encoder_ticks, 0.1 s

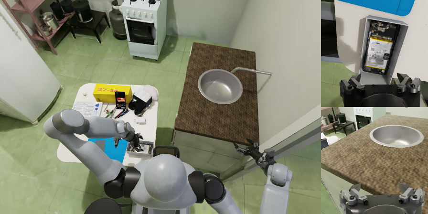R joints -131 51 110 121 52 -36 -54, 298 -467 238, 78 27 -57, 33 -94 0, 90. L joints 96 53 -35 -130 102 -7 -18, 296 149 89, 3 -37 -93, 99 13 -2, 85. Camera -124 12 1311, 51 2 -86, 4 -100 0
561,2626,3297,3422,2639,1640,1436,90,3144,2647,1654,572,3211,1963,1839,85

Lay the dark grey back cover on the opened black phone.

561,2626,3297,3422,2639,1640,1436,90,3056,2610,1752,558,3127,1903,1855,85
